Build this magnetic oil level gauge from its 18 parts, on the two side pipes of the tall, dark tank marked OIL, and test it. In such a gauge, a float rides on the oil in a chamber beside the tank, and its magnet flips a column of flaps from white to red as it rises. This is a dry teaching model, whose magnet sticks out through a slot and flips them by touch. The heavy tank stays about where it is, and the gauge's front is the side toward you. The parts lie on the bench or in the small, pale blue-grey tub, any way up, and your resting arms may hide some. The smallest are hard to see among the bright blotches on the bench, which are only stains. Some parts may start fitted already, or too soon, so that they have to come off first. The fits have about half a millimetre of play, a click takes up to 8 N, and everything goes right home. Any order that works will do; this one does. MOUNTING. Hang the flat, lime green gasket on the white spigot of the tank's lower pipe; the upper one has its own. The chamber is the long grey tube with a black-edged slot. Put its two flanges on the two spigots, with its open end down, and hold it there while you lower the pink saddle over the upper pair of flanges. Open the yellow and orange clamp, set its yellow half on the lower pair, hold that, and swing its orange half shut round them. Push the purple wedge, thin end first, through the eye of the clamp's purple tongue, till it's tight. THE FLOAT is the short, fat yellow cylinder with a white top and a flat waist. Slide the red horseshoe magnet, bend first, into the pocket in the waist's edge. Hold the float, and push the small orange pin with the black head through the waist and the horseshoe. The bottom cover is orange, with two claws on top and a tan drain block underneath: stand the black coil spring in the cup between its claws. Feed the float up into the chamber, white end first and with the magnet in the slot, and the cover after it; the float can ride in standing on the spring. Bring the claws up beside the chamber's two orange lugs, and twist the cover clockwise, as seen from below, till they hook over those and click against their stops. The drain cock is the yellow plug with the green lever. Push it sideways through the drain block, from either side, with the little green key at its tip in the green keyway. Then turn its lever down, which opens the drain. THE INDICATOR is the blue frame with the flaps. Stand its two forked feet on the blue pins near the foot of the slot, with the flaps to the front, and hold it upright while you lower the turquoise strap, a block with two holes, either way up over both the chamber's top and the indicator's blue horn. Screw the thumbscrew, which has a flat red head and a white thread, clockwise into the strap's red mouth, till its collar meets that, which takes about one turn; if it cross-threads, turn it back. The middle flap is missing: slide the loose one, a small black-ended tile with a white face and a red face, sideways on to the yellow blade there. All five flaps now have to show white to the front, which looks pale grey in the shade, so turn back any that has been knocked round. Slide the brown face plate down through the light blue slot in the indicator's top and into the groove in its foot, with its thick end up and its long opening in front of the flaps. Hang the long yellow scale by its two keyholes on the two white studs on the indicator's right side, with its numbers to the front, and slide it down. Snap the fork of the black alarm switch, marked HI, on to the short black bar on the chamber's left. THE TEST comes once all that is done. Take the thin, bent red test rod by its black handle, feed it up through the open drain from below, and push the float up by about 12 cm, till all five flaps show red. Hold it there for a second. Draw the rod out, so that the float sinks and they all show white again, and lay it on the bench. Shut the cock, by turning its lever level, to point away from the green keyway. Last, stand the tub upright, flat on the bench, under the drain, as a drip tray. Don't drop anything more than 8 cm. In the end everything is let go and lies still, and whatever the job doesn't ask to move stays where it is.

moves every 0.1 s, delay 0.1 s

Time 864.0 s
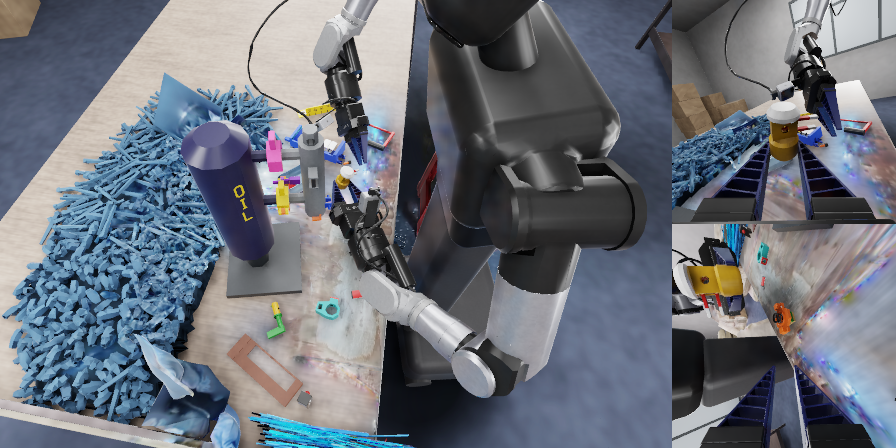C558 R516696422521559422461578548026e529596488 L500682398468488594591525534034e564660287

R504521522511500509500
R505516518509500506500
R506516518509501507500
R505520524511502511500
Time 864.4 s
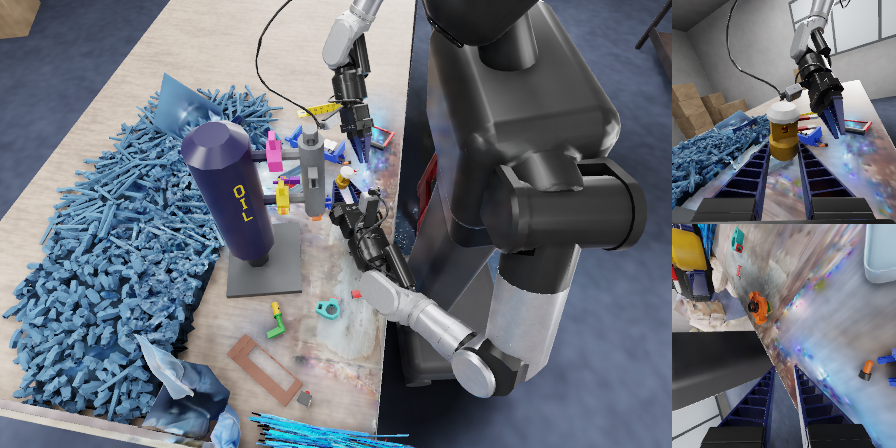C558 R517703429514570430453567558026e533594490 L500682398468488594591525534034e564660287

R506514517507502507500
R507513515506503508500
R505518521509504513500
R508517523509506514500
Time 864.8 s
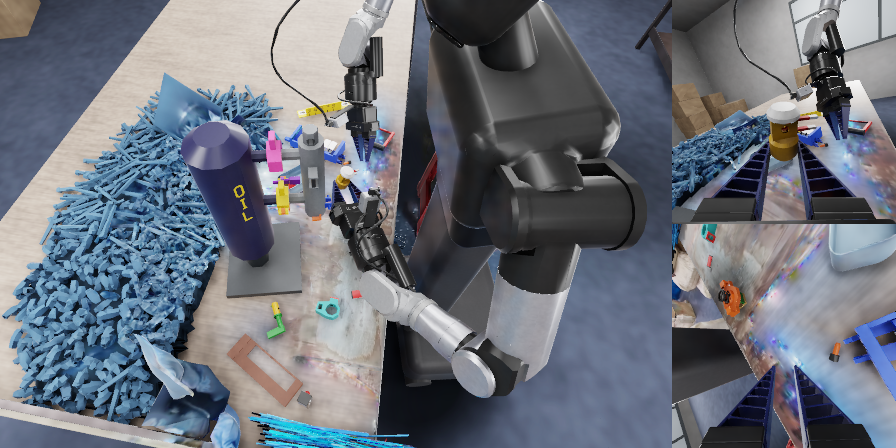C558 R518711439497581441445548568026e540591492 L500682398468488594591525534034e564660287

R507514519507507514500
R505509513505507512500
R506506510504506508500
R504505507503505507500
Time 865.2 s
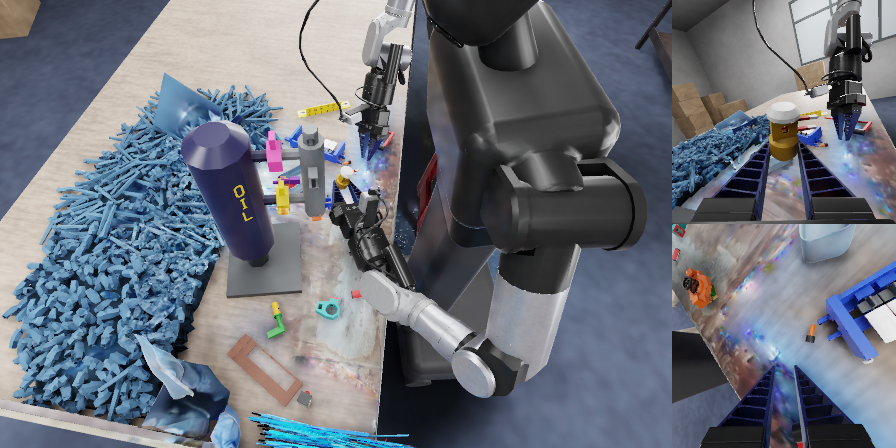C558 R520715445477582448443532576026e549591494 L500682398468488594591525534034e564660287

R503504509503505507500
R502503505502506508500
R502501506502505507500
R501500508503507510500
